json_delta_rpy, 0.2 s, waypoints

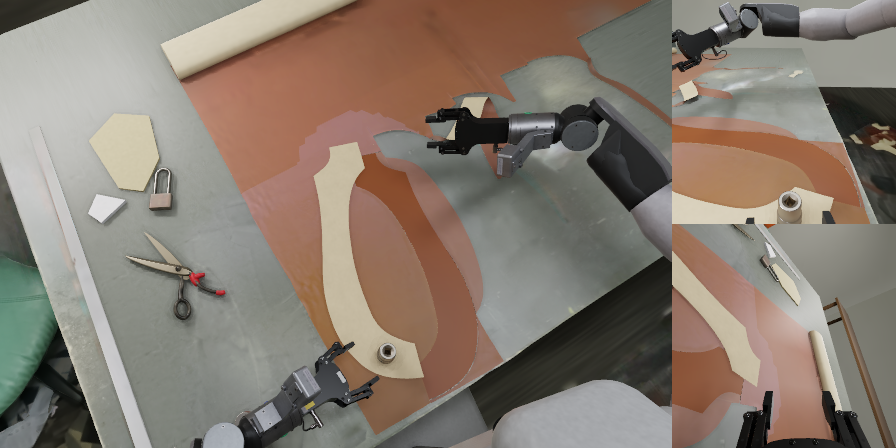R 608 -162 173, 48 84 -27, 55 -4 83, 46. L 254 130 91, 22 -92 -33, -97 -24 2, 65. Camera 154 210 959, 39 -14 -91, -34 -94 0

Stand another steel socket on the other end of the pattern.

{"right": {"rotation": {"roll": 0.0, "pitch": 0.0, "yaw": 0.1}, "grip": 0.66}, "left": {"position": {"x": -2.9, "y": 36.5, "z": -4.4}, "rotation": {"roll": -4.3, "pitch": 1.5, "yaw": 4.2}, "grip": 0.93}}
